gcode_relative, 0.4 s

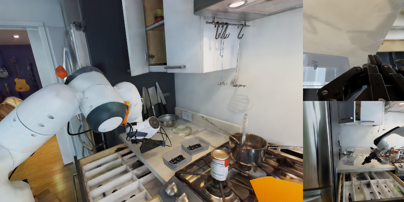R 650 118 50, 25 70 -67, -94 35 2, 4. Camera 6 -579 580, 75 62 -25, 62 -78 -9

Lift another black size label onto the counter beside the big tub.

G91 G1 X7.5 Y-3.4 Z-15.6 A0.0 B0.2 C-0.2 S0.0
